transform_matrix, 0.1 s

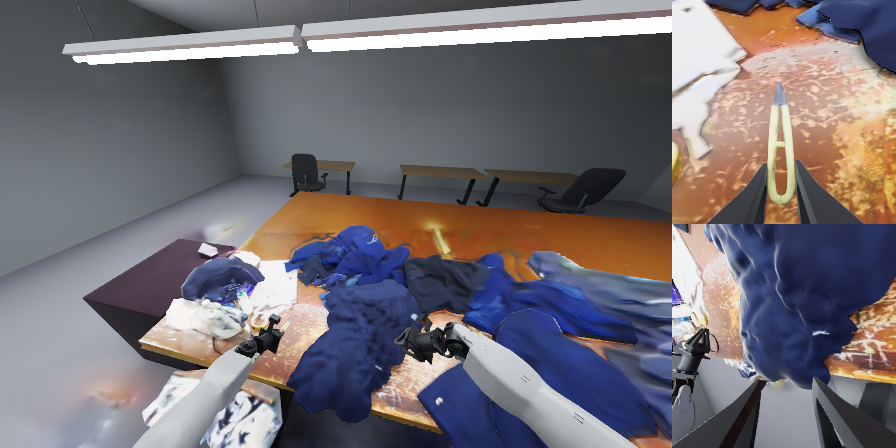R 511 -181 225, 31 53 -79, -39 -69 -61, 39. L 643 309 73, 72 -31 -62, -41 -91 -2, 21. Base. Camera 150 59 943, 86 0 -51, 0 -100 1
right matrix: 0.869 -0.389 0.306 0.511 -0.495 -0.687 0.531 -0.181 0.003 -0.613 -0.790 0.225; gripper: 0.039
left matrix: 0.560 -0.414 0.718 0.643 -0.271 -0.910 -0.314 0.309 0.783 -0.018 -0.622 0.073; gripper: 0.021
base: 0.000 0.000 0.000

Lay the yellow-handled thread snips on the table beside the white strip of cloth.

right matrix: 0.869 -0.389 0.306 0.511 -0.495 -0.687 0.532 -0.181 0.003 -0.614 -0.789 0.225; gripper: 0.040
left matrix: 0.554 -0.418 0.720 0.651 -0.271 -0.908 -0.318 0.311 0.787 -0.019 -0.616 0.062; gripper: 0.000
